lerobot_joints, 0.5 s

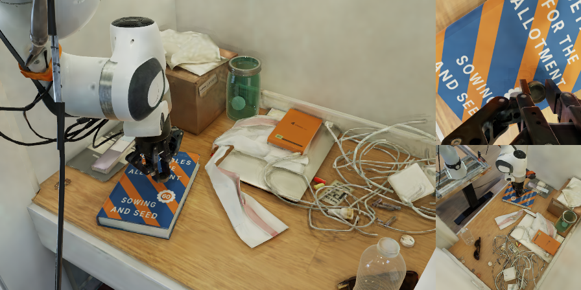R joints 10 23 11 -127 -12 152 124, 525 205 72, 6 0 -100, 100 -6 6, 25. Camera 116 -314 662, 59 51 -62, 66 -76 0
{"j1.pos": 10.0, "j2.pos": 23.0, "j3.pos": 10.8, "j4.pos": -127.3, "j5.pos": -12.2, "j6.pos": 151.5, "j7.pos": 124.2, "grip.pos": 28}

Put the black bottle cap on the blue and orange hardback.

{"j1.pos": 11.7, "j2.pos": 26.0, "j3.pos": 8.7, "j4.pos": -126.1, "j5.pos": -15.4, "j6.pos": 154.4, "j7.pos": 126.2, "grip.pos": 0}
